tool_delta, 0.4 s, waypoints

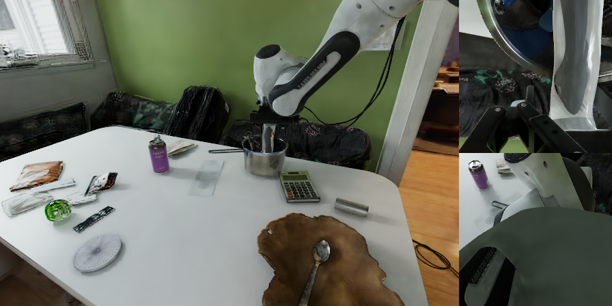R 155 316 847, 13 87 48, -97 1 26, 67. Camera 441, -2 43 90, 100 4 0

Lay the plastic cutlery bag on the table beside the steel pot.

R499506506496503500501
